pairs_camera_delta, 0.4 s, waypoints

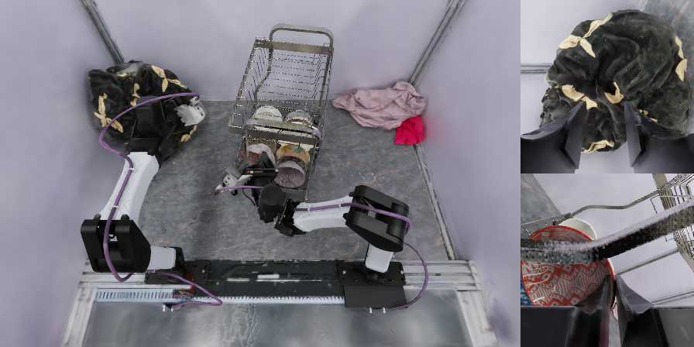R 5 -54 865, -27 -86 42, 43 -50 -75, 4. L -292 -196 893, 7 -60 80, 40 75 53, 40. Camera 955, -3 -49 -87

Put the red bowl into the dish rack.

R: position x=-9 y=+18 z=+27 rotation rx=+2.7 ry=+6.0 rz=-14.3 grip=-4 | L: position x=+0 y=+1 z=+0 rotation rx=+0.4 ry=+0.0 rz=+0.0 grip=+1
